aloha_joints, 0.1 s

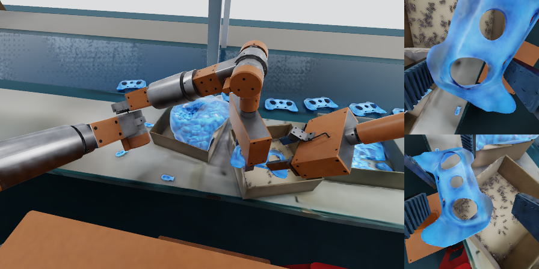R joints 158 -67 -118 -111 81 107 4, 391 -128 199, 23 58 -79, 93 -38 -1, 88. L joints -154 -107 158 -92 -59 112 -27, 390 -42 168, 4 -11 -99, -94 -35 0, 74. Torso joints 33. Base. Head 11 49. Camera 59 13 606, 65 13 -75, 19 -98 0
[-2.679, -1.872, 2.758, -1.614, -1.033, 1.959, -0.466, 0.84, 2.762, -1.171, -2.064, -1.939, 1.422, 1.870, 0.070, 1.00, 0.033, 0.000, 0.000, 0.000, 0.199, 0.847]

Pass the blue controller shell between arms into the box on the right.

[-2.679, -1.872, 2.758, -1.614, -1.033, 1.959, -0.466, 0.71, 2.734, -1.201, -2.049, -1.958, 1.364, 1.911, 0.095, 1.00, 0.033, 0.000, 0.000, 0.000, 0.198, 0.845]
